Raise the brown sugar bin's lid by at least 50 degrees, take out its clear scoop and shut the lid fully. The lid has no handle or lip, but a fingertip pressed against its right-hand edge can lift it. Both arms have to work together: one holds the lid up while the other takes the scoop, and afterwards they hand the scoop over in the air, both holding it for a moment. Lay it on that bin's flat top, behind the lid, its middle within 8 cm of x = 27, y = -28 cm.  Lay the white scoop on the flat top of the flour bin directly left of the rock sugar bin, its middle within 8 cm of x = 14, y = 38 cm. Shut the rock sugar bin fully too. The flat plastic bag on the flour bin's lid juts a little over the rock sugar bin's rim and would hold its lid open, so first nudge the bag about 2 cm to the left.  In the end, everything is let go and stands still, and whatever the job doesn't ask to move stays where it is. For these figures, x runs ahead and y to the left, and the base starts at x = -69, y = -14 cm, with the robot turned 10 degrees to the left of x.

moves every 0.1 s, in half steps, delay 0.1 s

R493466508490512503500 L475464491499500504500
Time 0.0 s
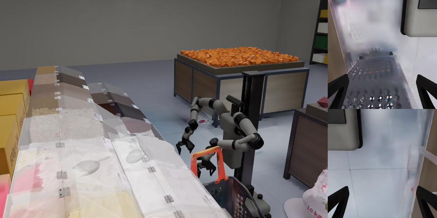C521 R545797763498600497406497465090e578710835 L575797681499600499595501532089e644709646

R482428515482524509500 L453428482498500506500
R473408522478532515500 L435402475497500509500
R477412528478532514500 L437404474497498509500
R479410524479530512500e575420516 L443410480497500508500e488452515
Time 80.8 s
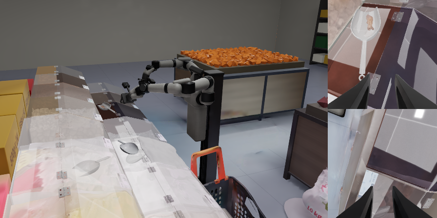C521 R459679805479595477429469437025e553631850 L431675729443556560577509564032e541633675

L518488487
L514492490
L512492492
L511492493
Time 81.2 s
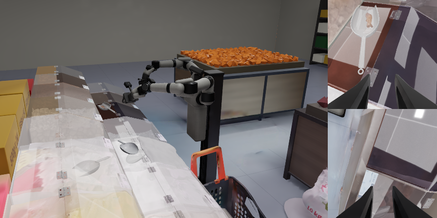C521 R459679805479595477429469437025e553631850 L434673728443556560576509564032e544632673

L509492493
L509492493
L511494493
L508496495
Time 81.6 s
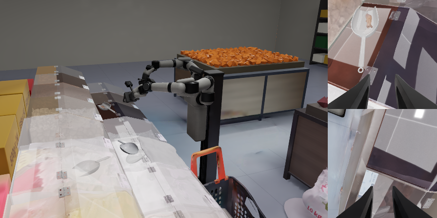C521 R459679805479595477429469437025e553631850 L435672727443556560576510564032e546631672

L504500495
L502500494
L502500494
L501500496
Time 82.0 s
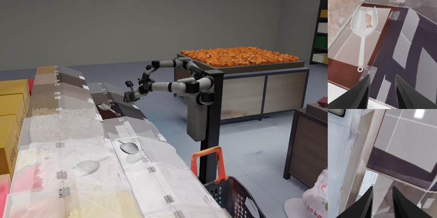C521 R459679805479595477429469437025e553631850 L436672727443556560576510564032e547631672

hold
hold
hold
hold
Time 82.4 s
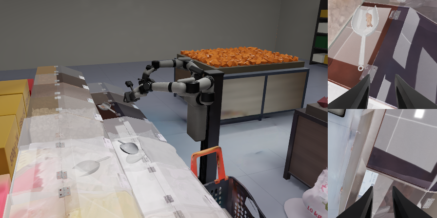C521 R459679805479595477429469437025e553631850 L436672726443556560576509564032e547631672

hold
hold
hold
hold
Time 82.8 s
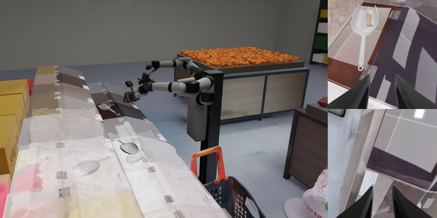C521 R459679805479595477429469437025e553631850 L436672726443556560576509564032e547631672

hold
hold
hold
hold
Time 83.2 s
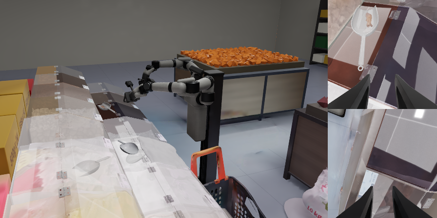C521 R459679805479595477429469437025e553631850 L436672726443556560576509564032e547631672

done
